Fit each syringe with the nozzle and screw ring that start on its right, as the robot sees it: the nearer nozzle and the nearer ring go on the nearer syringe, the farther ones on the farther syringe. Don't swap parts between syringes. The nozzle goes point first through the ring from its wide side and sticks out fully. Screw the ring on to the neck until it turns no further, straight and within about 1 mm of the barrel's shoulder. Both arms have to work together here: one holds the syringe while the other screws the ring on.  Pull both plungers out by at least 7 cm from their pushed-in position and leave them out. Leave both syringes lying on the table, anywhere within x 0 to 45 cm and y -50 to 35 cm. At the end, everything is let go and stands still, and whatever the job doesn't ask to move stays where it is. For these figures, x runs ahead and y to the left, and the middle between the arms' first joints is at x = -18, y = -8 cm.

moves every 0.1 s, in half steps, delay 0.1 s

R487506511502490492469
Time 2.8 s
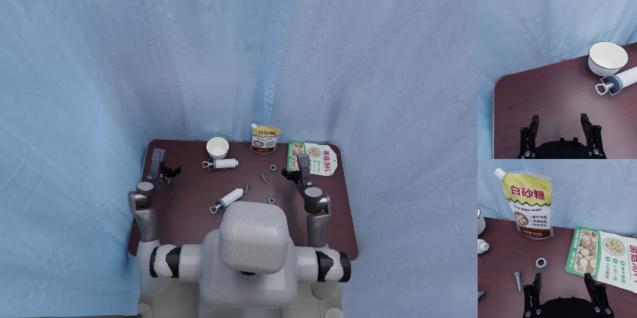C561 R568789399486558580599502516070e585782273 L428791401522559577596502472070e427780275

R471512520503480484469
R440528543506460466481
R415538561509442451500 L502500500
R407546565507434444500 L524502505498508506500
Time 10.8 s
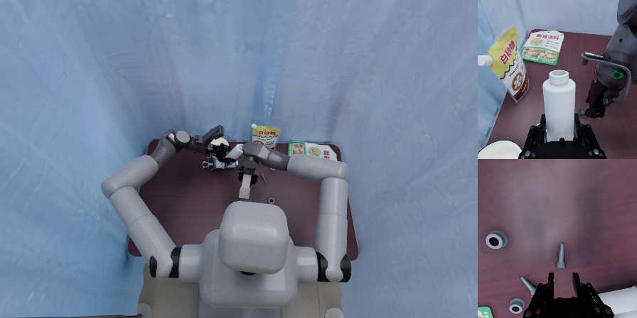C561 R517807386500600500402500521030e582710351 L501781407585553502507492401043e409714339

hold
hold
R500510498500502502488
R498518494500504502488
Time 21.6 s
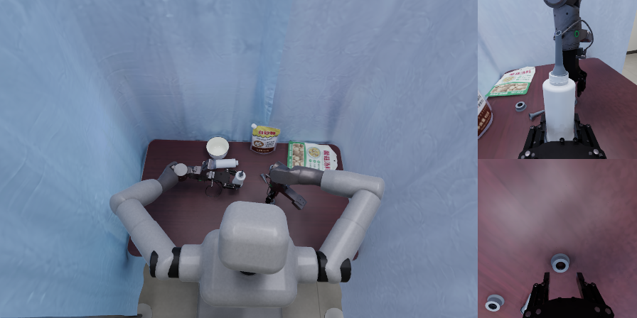C561 R545812369498600500434499425044e611713339 L509793382598515489487508401043e408736334

R504536502
R502526498e481488513
R502520498e479476515
R506506504500500496460
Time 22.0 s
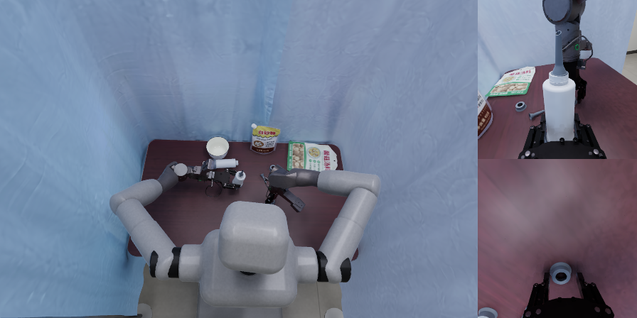C561 R545819368498600500434499425044e608713341 L509793382598515489487508401043e408736334

R504502504500500498460
R500500502500500500469
R502500502500500500470
R502500502500502498470
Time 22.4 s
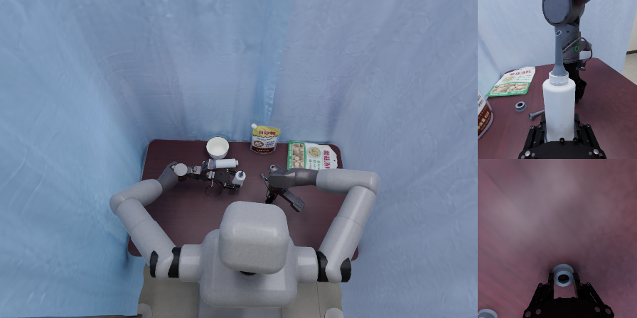C561 R546819368499600500435499424030e607711342 L509793382598515489487508401043e408736334

R502500502500502498470
hold
hold
hold
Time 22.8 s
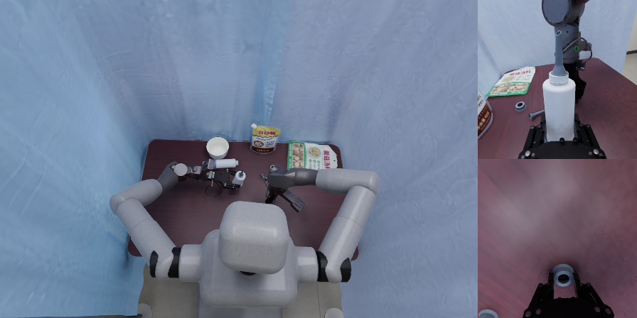C561 R546819369500600500434500425030e607711342 L509793382598515489487508401043e408736334

hold
R500484500
R500468500500498500490
R484430505504472502490
R470398510504450506490e492422496
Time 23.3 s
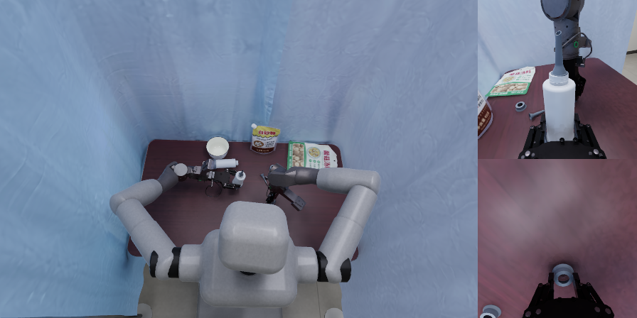C561 R546815369501600500437500422030e606707341 L509793382598515489487508401043e408736334

R453378517508426508490e470384496
R451372525512408503490
R447364519512394501490e441354475
R447354519514386499490e442360463
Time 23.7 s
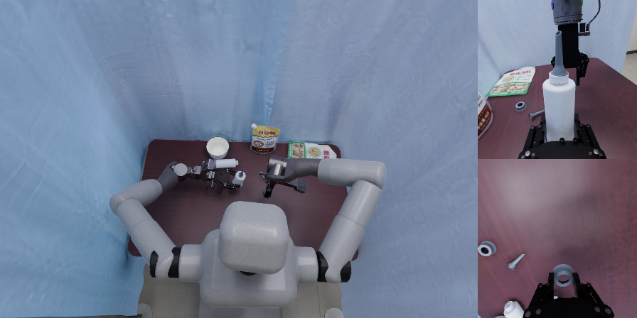C561 R536794371494600502481501402030e602689340 L509793382598515489487508401043e408736334

R451350521518384495490e449378455
R453362525520396495490
R447386523516414499490
R439398523514428501490
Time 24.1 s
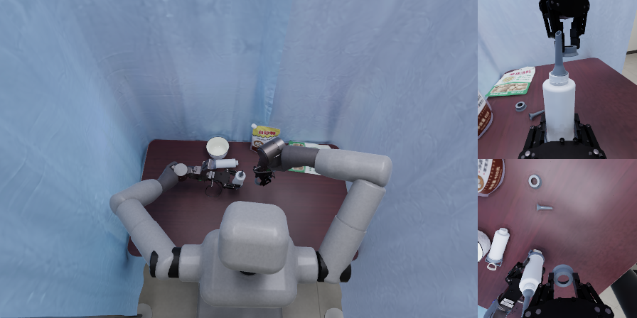C561 R526767374491599506557510418030e592668333 L509793382598515489487508401043e408736334

R431430522510452501490e441458483
R427456522508470502490e423462490
R451482519504486498490
R467494512
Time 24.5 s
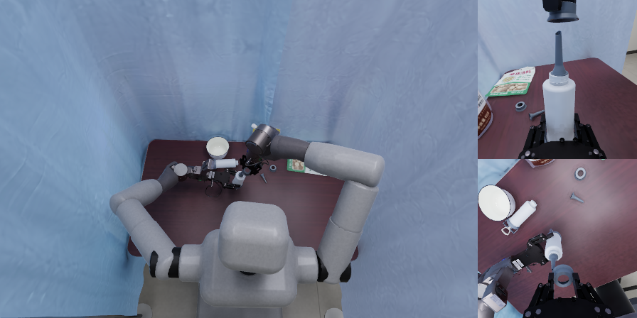C561 R513755378488599509580515441030e583662330 L509793382598515489487508401043e408736334

R482502503
R490502499e488494497
R496500498e492494494
hold
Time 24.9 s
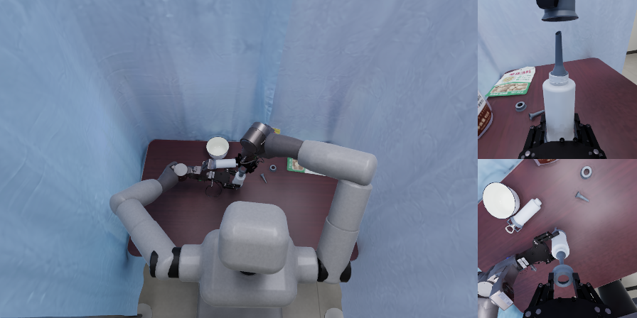C561 R510755379488599509580515442030e579661331 L509793382598515489487508401043e408736334

hold
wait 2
R498504500500500500506
R498508502
R498522504
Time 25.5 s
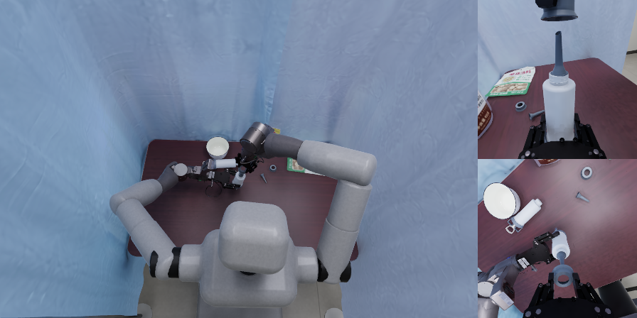C561 R510755379488599509580515442030e578661331 L509793382598515489487508401043e408736334

R500532504
R498542504
R498546502
R498546500
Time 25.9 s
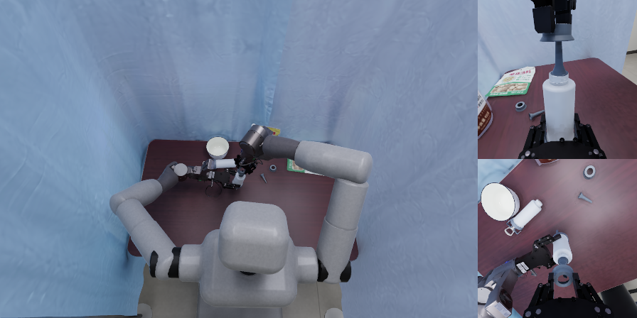C561 R509761381488599509580515442030e577663333 L509793382598515489487508401043e408736334

R498542500
R500534498
R500526498
R500520500
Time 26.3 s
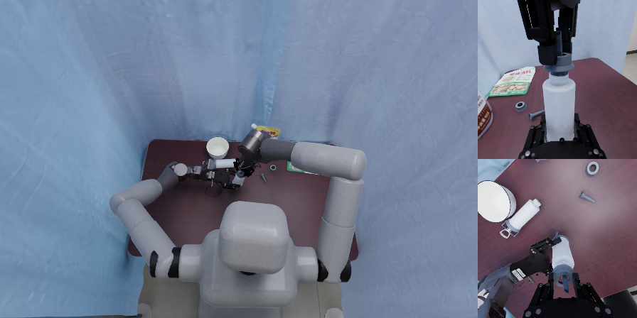C561 R508768381488599509580515442030e575666335 L509793382598515489487508401043e408736334

R500518500
R498514500
R496512500
R498506500498516502500
